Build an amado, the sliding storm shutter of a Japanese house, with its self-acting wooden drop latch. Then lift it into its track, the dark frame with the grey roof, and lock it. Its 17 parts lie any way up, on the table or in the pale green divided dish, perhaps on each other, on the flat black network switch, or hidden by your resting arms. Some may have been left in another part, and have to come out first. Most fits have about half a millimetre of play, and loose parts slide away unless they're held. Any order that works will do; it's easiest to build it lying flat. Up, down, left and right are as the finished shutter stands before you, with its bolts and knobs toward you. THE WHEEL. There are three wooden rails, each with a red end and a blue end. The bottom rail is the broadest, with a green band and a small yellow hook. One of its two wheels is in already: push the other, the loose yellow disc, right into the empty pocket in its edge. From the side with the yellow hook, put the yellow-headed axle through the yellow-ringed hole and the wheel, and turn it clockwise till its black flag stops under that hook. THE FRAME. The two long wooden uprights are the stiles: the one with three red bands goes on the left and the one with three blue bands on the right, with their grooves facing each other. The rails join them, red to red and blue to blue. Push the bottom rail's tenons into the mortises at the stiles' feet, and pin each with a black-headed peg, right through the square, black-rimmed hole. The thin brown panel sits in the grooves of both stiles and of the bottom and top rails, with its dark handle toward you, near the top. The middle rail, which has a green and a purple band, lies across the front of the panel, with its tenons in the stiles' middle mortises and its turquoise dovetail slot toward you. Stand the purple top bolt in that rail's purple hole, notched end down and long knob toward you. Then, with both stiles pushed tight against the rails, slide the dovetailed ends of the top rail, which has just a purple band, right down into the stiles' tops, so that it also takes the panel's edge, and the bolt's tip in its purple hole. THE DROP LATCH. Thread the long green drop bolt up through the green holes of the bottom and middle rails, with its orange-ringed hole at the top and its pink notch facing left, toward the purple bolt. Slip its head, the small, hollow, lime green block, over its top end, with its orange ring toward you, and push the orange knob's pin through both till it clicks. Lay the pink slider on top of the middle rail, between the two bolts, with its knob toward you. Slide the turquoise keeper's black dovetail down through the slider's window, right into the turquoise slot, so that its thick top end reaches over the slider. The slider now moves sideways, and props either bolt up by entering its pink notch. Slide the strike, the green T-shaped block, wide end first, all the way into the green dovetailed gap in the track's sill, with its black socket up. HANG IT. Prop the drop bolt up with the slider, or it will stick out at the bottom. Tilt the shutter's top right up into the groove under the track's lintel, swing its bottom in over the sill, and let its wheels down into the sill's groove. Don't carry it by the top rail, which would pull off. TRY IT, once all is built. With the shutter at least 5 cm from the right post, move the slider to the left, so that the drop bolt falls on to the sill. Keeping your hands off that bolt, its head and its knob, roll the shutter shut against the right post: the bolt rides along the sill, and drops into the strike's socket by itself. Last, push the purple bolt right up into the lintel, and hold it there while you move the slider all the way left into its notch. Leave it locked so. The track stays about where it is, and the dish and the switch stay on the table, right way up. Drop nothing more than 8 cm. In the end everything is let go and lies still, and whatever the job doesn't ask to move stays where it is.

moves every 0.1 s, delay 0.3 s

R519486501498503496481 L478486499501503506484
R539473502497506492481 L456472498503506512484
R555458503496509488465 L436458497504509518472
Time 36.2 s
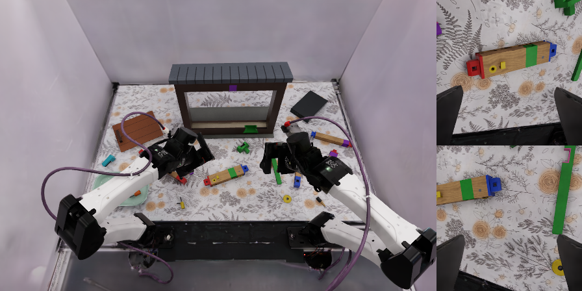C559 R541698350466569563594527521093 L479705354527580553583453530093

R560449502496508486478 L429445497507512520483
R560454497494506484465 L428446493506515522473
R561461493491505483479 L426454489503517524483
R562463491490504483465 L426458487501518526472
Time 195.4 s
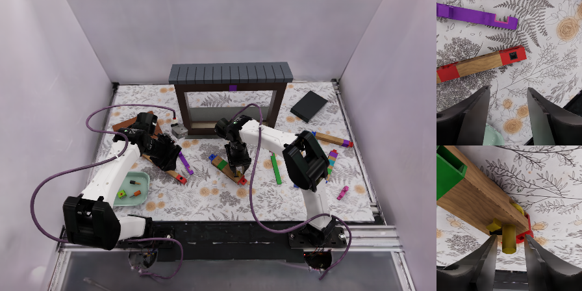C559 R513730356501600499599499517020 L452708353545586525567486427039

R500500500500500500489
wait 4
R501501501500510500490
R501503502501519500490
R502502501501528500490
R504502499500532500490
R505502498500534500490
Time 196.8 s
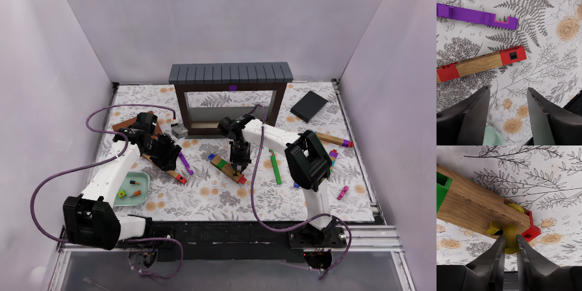C559 R513730356501600499599499487012 L452708353545586525567486427039

R505501496500537499490
R505501496500537500490
R505501496500537500490
R504501497500527500490
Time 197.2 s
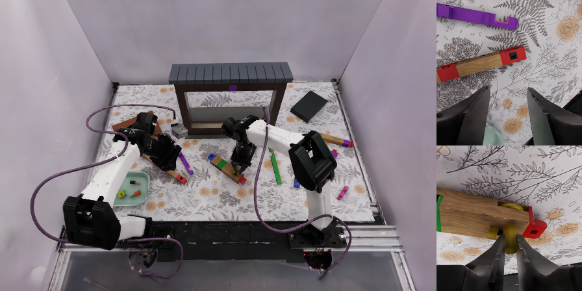C559 R514730356501600499589499455012 L452708353545586525567486427039

R503501498500518499490
R503501498500509499490
R504501497500505499490
R504501497500503499490
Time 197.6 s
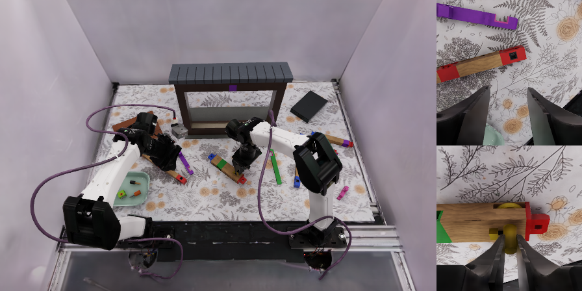C559 R514730355500600499573499431012 L452708353545586525567486427039

R504501497
R504501497
R504501497
R504501497
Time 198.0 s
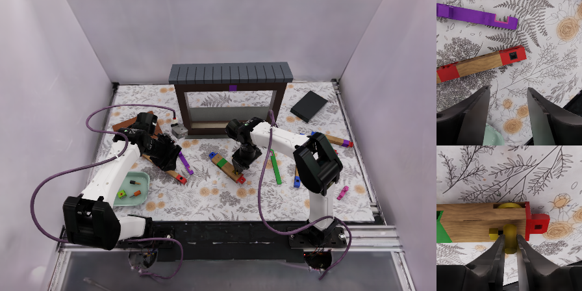C559 R514730355500600499569500427012 L452708353545586525567486427039

R504501497
R503501497
R503501498
R503501498
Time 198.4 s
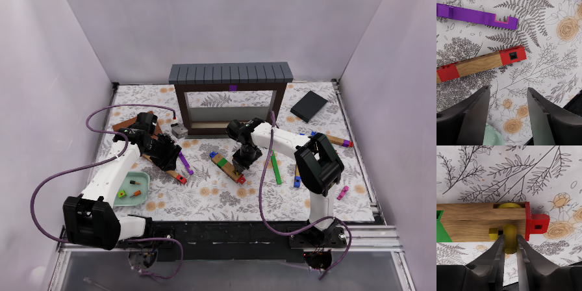C559 R514730355499600500568500426012 L452708353545586525567486427039

R503501498
R503501498
R503501498
R502501498
R502501498
R502501498
R502501498
R502501498
R502501499
R502501499
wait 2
R500500500500500500490 L505506496490489500500
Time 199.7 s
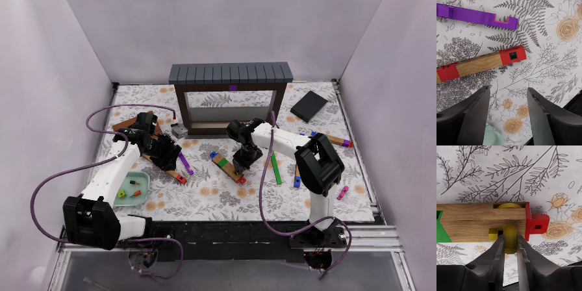C559 R514730355500600500568500426013 L452708353545586525567486427039

R498499501 L510512491481477500500
R498499501501501501528 L516518490474465501500
R498499502501501501528 L519520492470458503500
R498499502501501501526 L524519498471453505514
R494498504501501503500 L527517505473450508514
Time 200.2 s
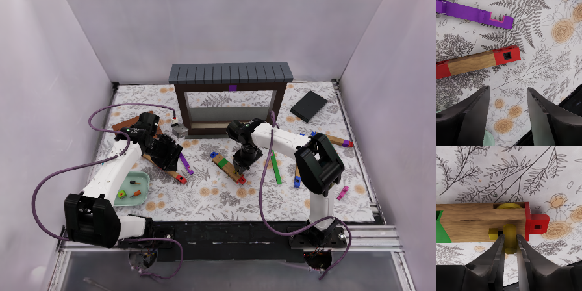C559 R515730355500600500568500426013 L454710352544587521573480434039

R492498505501501504500 L532515512477449510520
R491498505502501505500 L534514518480449511511
R490498505502500505500 L533513521485453511510
R490498505502500505500 L531512522488456511500
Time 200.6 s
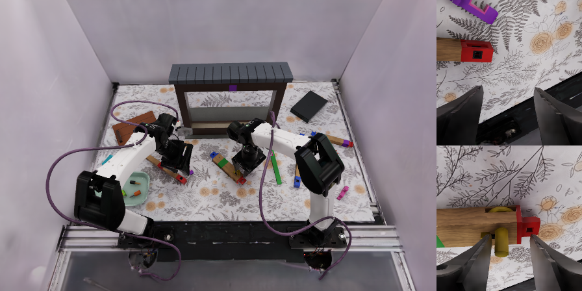C559 R517731354504600499567496426039 L462717350534594508591470473054

R491491504501500504500 L528510522491461511500
R493485502500501503500 L526509522493465511500
R499472501501499503500 L524508521494469511500
R505461500502497504500 L522509520495471511500
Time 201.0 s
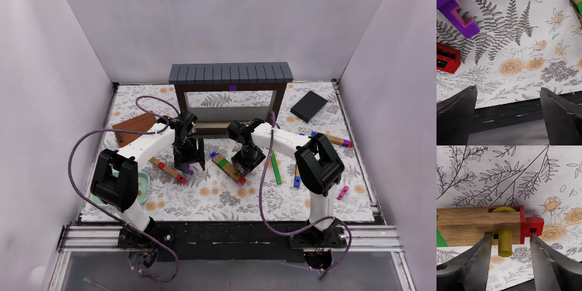C559 R516731355503600500567498426039 L473721354522597502596477515065

R531459498508488505500 L521509519496473511500
R554459498514479507500 L521509519496474511500
R550472497512481505500 L520508518497475511500
R530485499508486503500 L520508519497476511500
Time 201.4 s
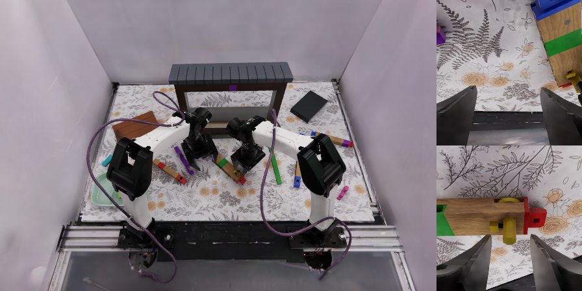C559 R516726355500600502569501427039 L483724361516599501590485541065

R505498503504490501500 L519508518498477511500
R497508501500493499500 L518508518498478511500
R497509500499495499500 L509507511498483510500
R498509500499497499500 L501505505499488508500
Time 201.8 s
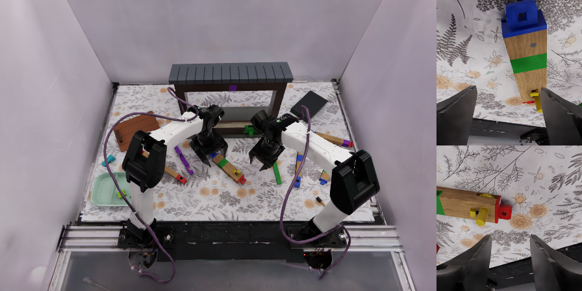C559 R530715355493599513576513436039 L491726367510600501581492558065

R498508500 L493503500499493507500
R499505499 L492502500500495506500
R499502500 L492501500500497506500
L493501500500498506500
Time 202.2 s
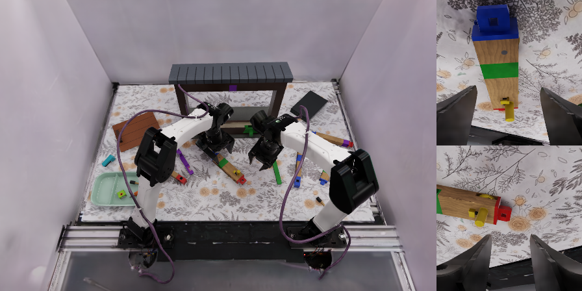C559 R530717355493599512579513440039 L497728370505600500572496570065

L494501500500498505500
L497501501500499503500
L498503500
L500503500
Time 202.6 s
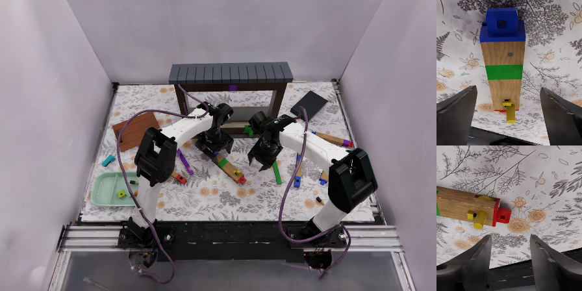C559 R529717355493599512579513440039 L495727370502600500570499571065

L501501500
hold
hold
hold
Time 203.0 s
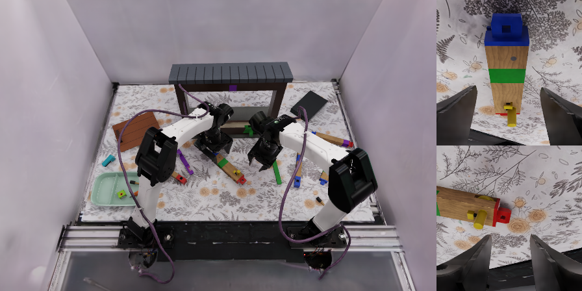C559 R529717355493599512579513440040 L494728370500600499570501572065

hold
L500508500
L500515500
L499520500501501500500
L499520499
L499521499
L499519500
L499519500
L498518500
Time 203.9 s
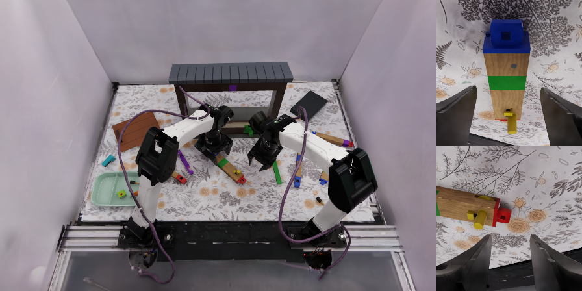C559 R529717355493599512579513440040 L494731370500600499570501572065

L499518500
L498518499
L498517499
L498514499
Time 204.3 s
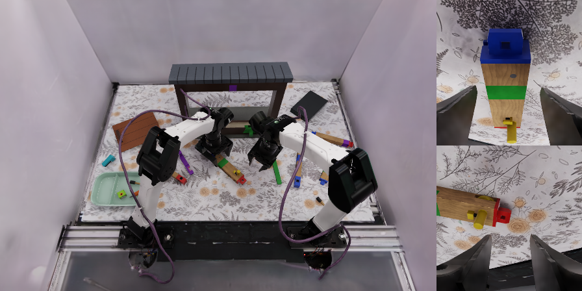C559 R529717355493599512579513440040 L495734370500600500570500572065

L498511499
L498509499
L497509498
L497509497
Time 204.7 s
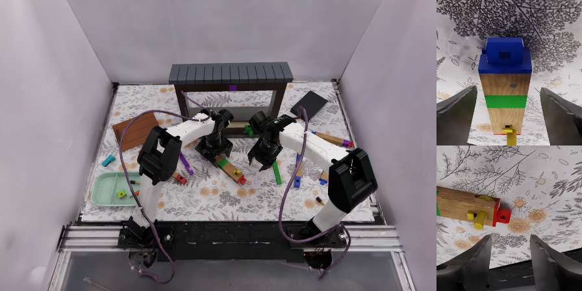C559 R529717355493599512579513440040 L495736370500600500570500572065

L497507498
L499504500
hold
hold
